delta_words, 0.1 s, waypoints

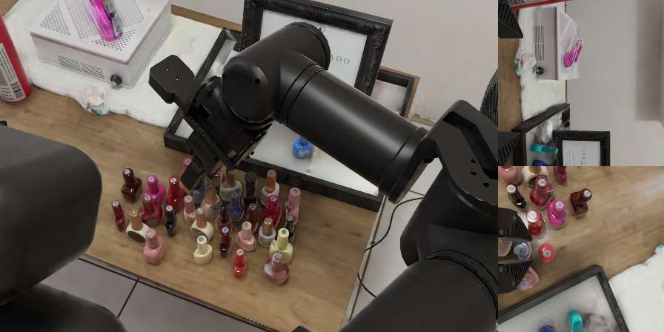R -61 801 528, -22 95 22, 70 0 72, 24. L -303 727 551, 43 25 87, 90 0 -45, 108. Camera 871, 2 83 56, 100 -2 0

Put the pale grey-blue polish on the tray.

R down 1 tipaway 0 close 2
